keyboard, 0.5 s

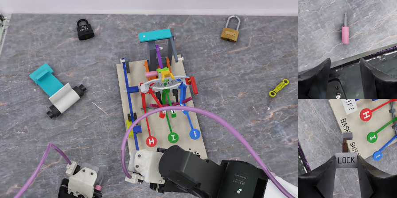R 48 697 145, -47 80 36, 20 -30 93, 33. L -169 795 75, 20 80 57, 95 -1 -32, 48. Camera 868, -1 91 42, 100 1 0

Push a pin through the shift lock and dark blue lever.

R> a21 r17 w20 i3 e17 j10 x33 L> x1
